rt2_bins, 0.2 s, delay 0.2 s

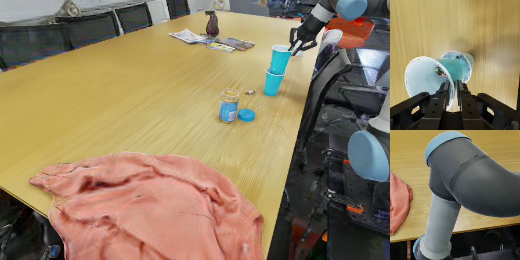R 512 -396 225, 38 4 -92, -92 -11 -38, 11. Camera 253 687 536, 46 -66 -60, -80 -60 4

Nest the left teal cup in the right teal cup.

0 128 128 118 128 128 128 222
